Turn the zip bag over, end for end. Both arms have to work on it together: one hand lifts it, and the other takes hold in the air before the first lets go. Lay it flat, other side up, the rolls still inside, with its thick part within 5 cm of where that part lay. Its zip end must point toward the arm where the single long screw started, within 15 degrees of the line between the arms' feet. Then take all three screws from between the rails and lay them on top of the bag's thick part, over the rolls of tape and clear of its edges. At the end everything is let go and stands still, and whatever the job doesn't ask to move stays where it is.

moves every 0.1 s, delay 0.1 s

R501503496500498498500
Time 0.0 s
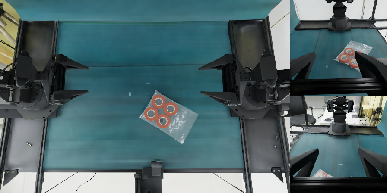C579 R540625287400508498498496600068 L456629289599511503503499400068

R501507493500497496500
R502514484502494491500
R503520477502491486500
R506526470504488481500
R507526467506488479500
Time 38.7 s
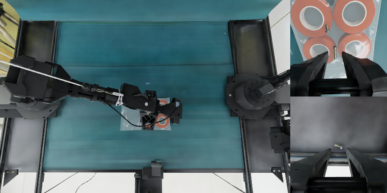C579 R643693242512599500496501600026 L504687269499600500492500400024

R500509500 L498482501499500497500
R500507500 L497472502499500493500
R499504500 L488460503498501486500
L479454505497501481500
R500501500500501500475 L463453507496502475508
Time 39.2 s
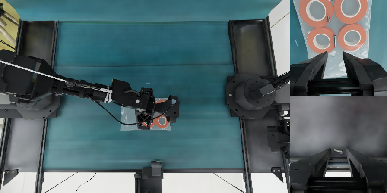C579 R643696242512599499497501600026 L501677269510599498492499400025

R500501500500501500475 L451456509496502471508
R499493500500500500487 L441465510496502468509
R499488500500500500489 L436474512496502468505
R499478499500501500489 L440485512497501471507
R499470497499501499489 L446492512498500474505
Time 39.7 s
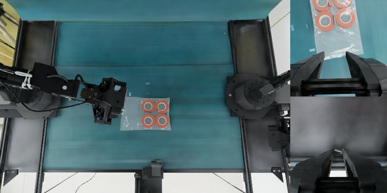C579 R642695244511599501497500600013 L477657272555583491487498401037

R500471494 L462500509499500481500
R499476493 L474504507499500487500
R500485493 L487509505499499495500
R500491493 L496511504
R500494492 L501512503500499503500
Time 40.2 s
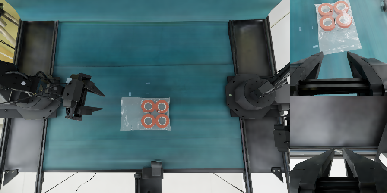C579 R642687245511599502497499600013 L463652274575565488485499401041

R500494492 L502512503501499504500
R500494492 L502511503501499504500
R501494492 L502511503501499504500
R501496494 L502510503500499503500
R500498497 L501507502
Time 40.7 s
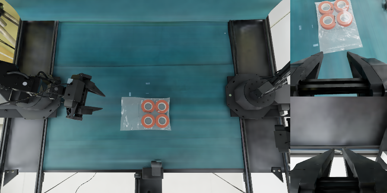C579 R642686243512599500497500600013 L463654275574566489485500401041

L501503501
hold
hold
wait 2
R495497497
R488494493
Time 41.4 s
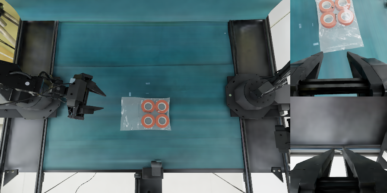C579 R642685243512599499498501600013 L463655275573567489486499401041

R474488488500499501490
R462484484
R446480485500499502490
R436478486
R429480493500499502490
